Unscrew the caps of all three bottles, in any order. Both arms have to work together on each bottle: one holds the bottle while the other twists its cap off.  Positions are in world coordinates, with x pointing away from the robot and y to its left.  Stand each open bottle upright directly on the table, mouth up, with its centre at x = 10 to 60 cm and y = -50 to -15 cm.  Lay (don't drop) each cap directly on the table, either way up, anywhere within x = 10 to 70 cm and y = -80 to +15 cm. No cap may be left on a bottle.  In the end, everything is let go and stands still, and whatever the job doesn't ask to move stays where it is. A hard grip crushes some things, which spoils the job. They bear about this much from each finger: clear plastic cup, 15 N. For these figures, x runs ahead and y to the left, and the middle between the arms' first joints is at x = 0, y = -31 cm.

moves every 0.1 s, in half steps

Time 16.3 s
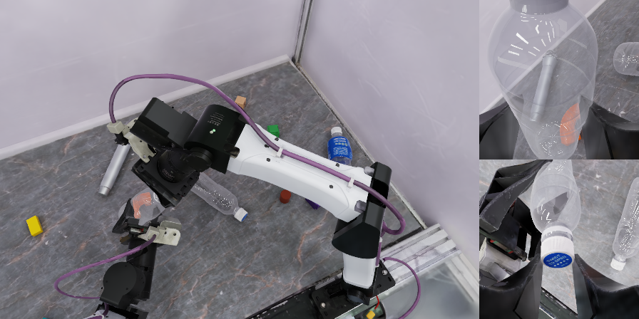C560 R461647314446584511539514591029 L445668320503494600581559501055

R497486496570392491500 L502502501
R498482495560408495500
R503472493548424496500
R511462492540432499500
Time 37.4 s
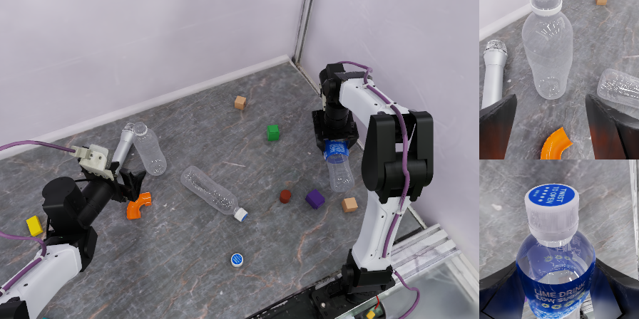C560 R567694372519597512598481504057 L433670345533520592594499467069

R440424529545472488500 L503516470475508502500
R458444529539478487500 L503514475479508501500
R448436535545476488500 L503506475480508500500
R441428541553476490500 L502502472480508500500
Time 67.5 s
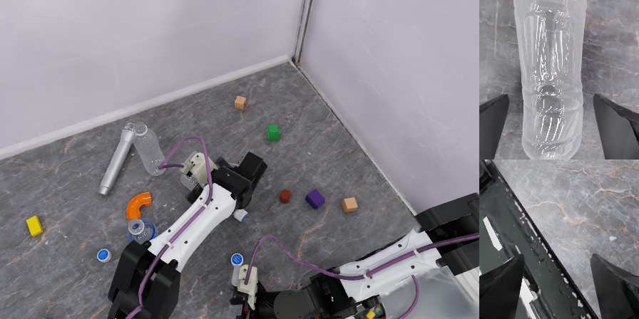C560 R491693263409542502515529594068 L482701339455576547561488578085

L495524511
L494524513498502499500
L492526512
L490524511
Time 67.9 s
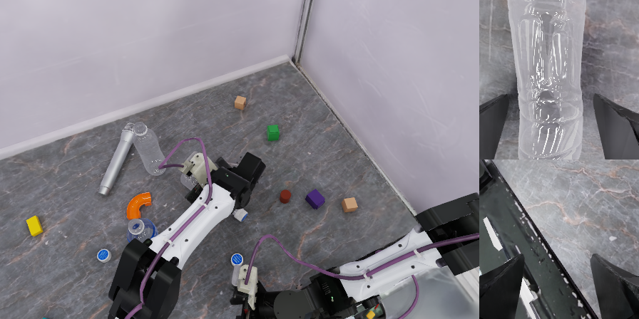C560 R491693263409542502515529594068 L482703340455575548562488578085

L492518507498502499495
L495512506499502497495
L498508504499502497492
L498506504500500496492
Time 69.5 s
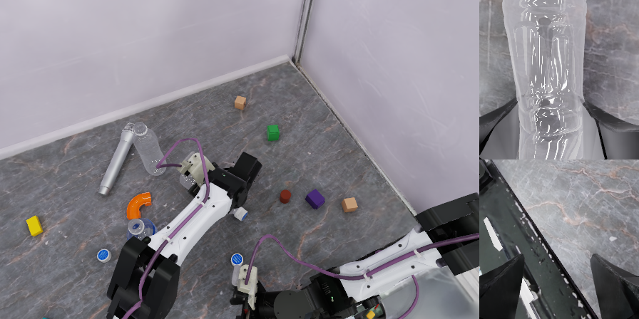C560 R491693263409541502515529594068 L480705341456576548562488577049

L503502499500500500492
L503502499500500500495
L503502499498500499495
L503502499498500499506
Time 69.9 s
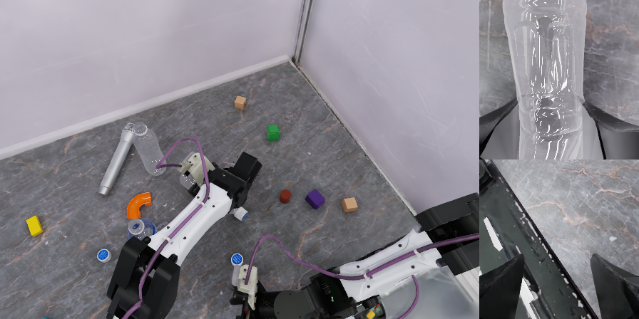C560 R491693263409541502515529594068 L480705341456576548562488577048

L503502499
L503502499
L503502499
L503502499
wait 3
R497488521496510500500 L504480500
R495474539491518500500 L504460500
R495456566486530498500 L503434499498500495500
R496446584481538493500 L496412494496500494500
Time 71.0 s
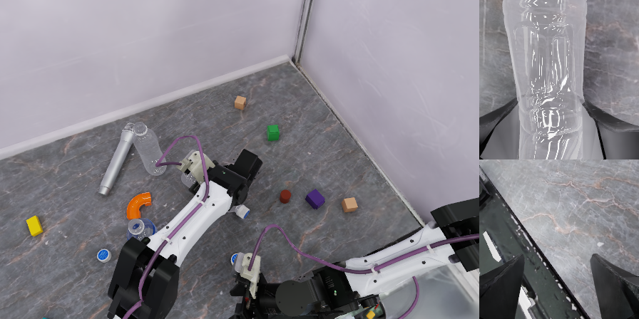C560 R490688269408539509523534591068 L482703342458578547561486578048

R498442583478540490500 L489412486493500488500
R505450578476536484500 L484414482491498481500
R514472560478528481500 L483420479492498479500
R521478559479528479500 L486412478494498475500
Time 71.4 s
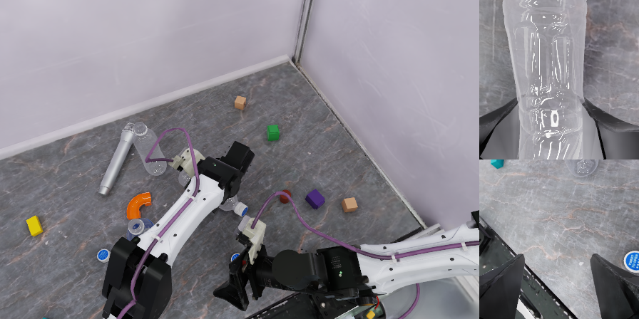C560 R489677282411540523540543581068 L480700341465584541558486580048

R524474558478528481500 L489410473493498472500
R521466559480528486500 L490418469493500472500
R521454563478530490500 L489426466490498473500
R524454562478530490500 L488430465490498475500
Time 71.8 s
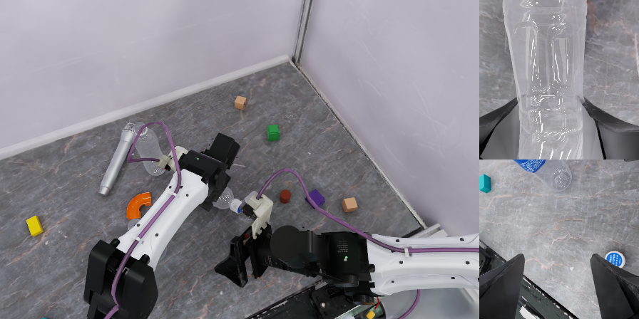C560 R491671291416545532552547571068 L479695338474590536555482582048

R524458558478528490500 L490432469493498477500
R526456557476530489500 L490434464491500476500
R530458554475532488500 L491432463492500474500
R526468543475528488500 L494432471495500478500
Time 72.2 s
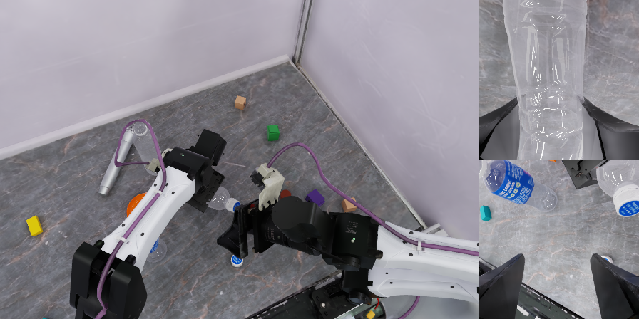C560 R494662303424549543565553554068 L477692335486595529550481585048

R522476543475526488500 L492432470494498475500
R520488538475524488500 L494436471494498475500
R517492539476522489500 L493440468492500474500
R512492526482516491500 L495442473496500480500
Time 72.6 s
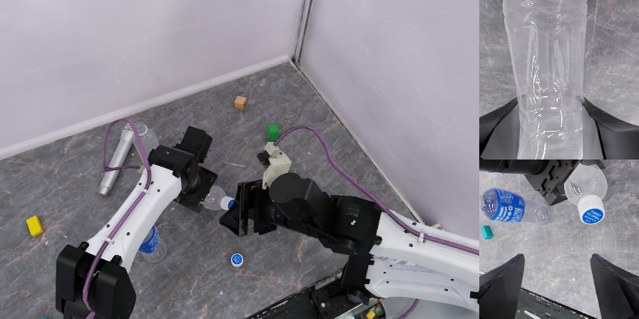C560 R496658310432556547573555540068 L476690333497597524545479587048

R503500517486510493500 L498442477498502486500
R496506514489506495500 L499444478501502489500
R491508514491504496500 L501446478502502492500
R491506515493504497500 L496446480501502494500
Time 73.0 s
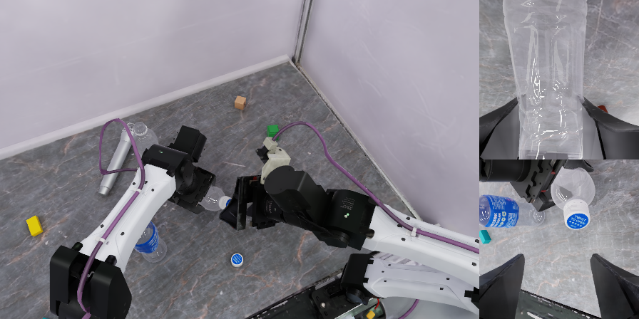C560 R496661312435560547576555535068 L477689332502598522543479588048

R486498516 L494444484503502495500
R483494517497504501500 L494446484
R483490518 L494446484504502495500
R483486517500504504500 L494446484
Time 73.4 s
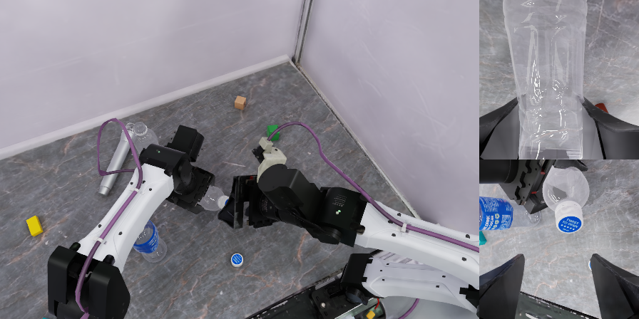C560 R495663313437562546577554534068 L477689331504598521542479588048

R487482514500504504500 L493446486
R490480511500504504500 L493446490
R490482511 L493450490
R491482509 L495454491
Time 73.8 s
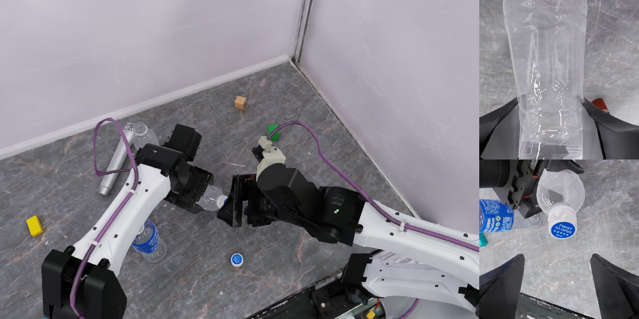C560 R495663314436562546577554533068 L476686331505598521542478588048

R491482509 L495466491
R494484508 L496488494
R497490507 L498506495
R500498504 L499514497
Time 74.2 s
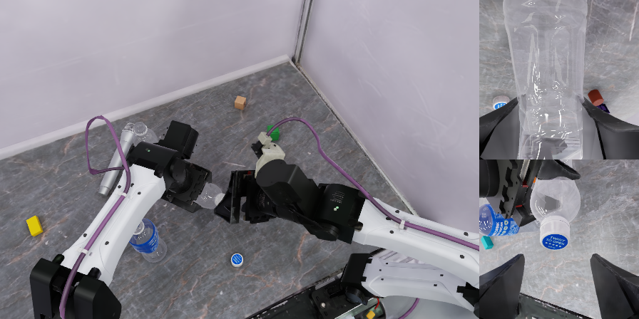C560 R493660315436560547576556533068 L476680329506597524542476587048

L500512500
L501512503
L501512503
L501512503
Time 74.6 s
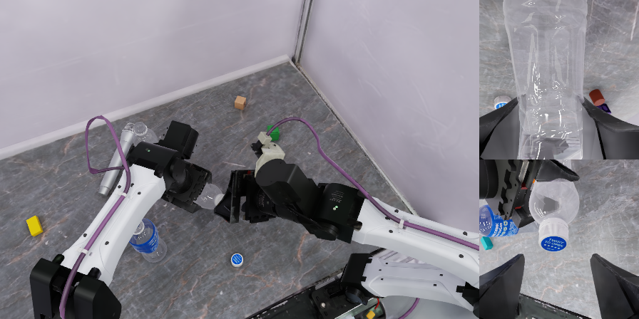C560 R493661315436561547576556532068 L476680329506597524543476587048

L501512503
L501512503
L501510503
L501510503
L501506503
hold
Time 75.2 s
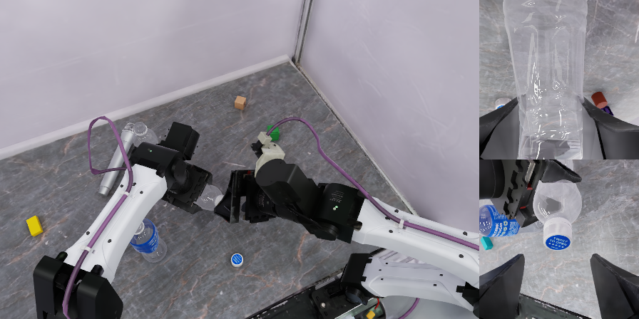C560 R493661315436561547576556532068 L476682329506597522543477587048

L501496503
L501496503
L501496503
L501496503
L501496503
L501496503
L501496503
R494508504 L501496503
R486516507 L501496503
R480522510 L501496503
R474520512 L501496503
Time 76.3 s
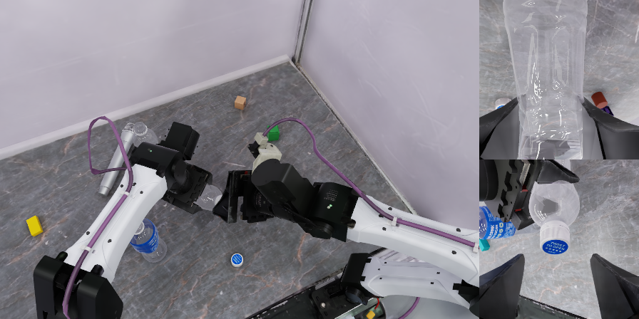C560 R492663316437562547578554532068 L476682329506597522543477587048

R477516511
R480512510
R486510507502498505495
R492508503503498504495
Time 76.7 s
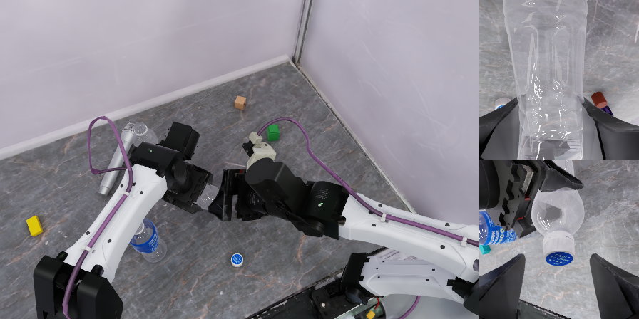C560 R489664317437561547577555532065 L476682329506597523543477587048

R496508500501498503489
R498512499499500502489
R499514497500500500489
R499514497500498500489
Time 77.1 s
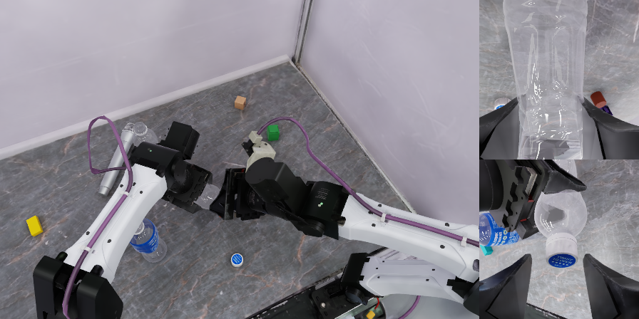C560 R489663317436560547576556532051 L476682329506597523543477587048

R501514498500498500489
R501512498498498499489
R501506498500500500489
R498500499500500500489
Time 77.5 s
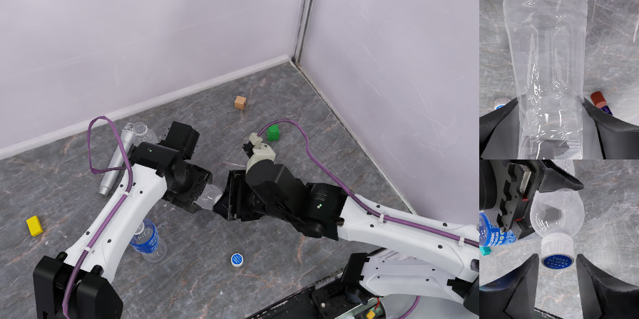C560 R489665317436560547576556532036 L476682329506597523543477587048

R499502497500500500489
R501502498500500500489
R501502498498500499489
R501502498498500499489
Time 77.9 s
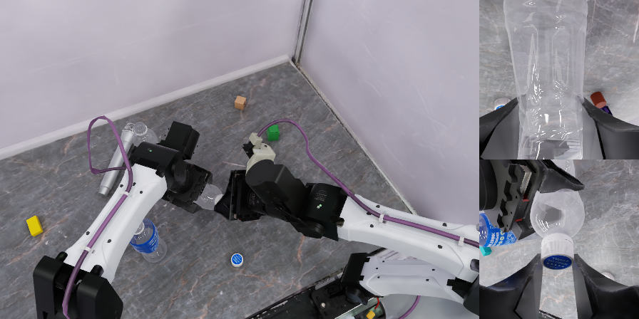C560 R489665317436560547576556532029 L476682330506597523543477587048

R501502498498498499495
R501502498500498500495
R502500496511490492495
R502500496521480483505
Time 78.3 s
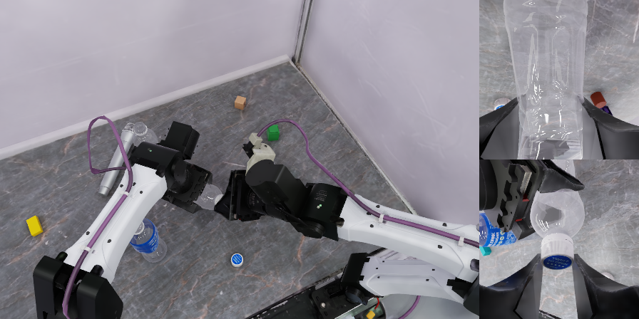C560 R489665318436560547576555533029 L476682330506597523543477587048

R504500497552452460500
R504498500579430440500
R502496501602410424500
R504496502612402416500
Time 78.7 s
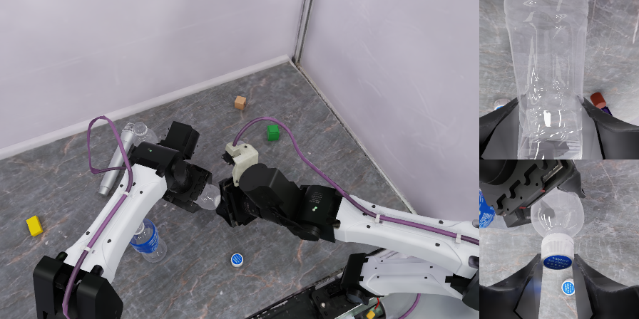C560 R489665317435559548570521568029 L475682330505597523543477587048

R505496503616396413500
R505494503617394411500
R505490503597412424500 L504500502
R506488501579430440500 L504500502
